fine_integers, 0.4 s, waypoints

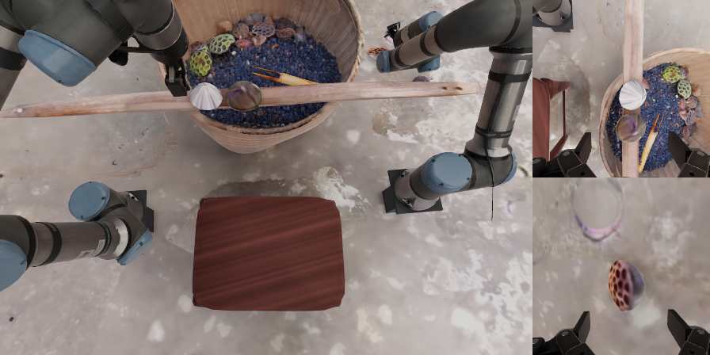R 664 -580 123, 42 9 -90, -87 -23 -43, 88. L 191 171 705, 24 0 -97, 97 0 24, 87. Camera -242 24 1282, 29 -2 -96, -8 -100 -1
66368,-57954,12329,-21893,17043,-4064,8754,19053,17128,70539,20939,20986,2527,8681

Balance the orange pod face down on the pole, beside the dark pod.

67659,-57907,9340,-21256,17405,-4133,8760,19059,17136,70521,20938,20985,2526,8760
